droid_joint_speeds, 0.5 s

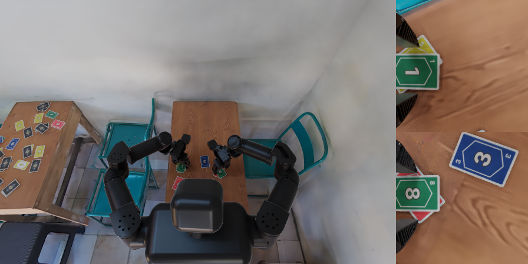R joints -79 -36 95 -90 -141 60 -59, 392 -126 19, 0 -1 -100, 49 -87 0, 64. L joints -81 33 -98 -83 144 56 61, 427 115 17, 1 0 -100, -38 -93 0, 64. Camera -88 -17 1225, 53 2 -85, 0 -100 -2

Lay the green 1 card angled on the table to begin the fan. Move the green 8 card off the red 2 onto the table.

[0.03, 0.01, 0.00, 0.02, 0.06, -0.01, 0.03, 0.41, 0.03, -0.02, 0.00, 0.05, -0.04, 0.00, -0.04, 0.41]
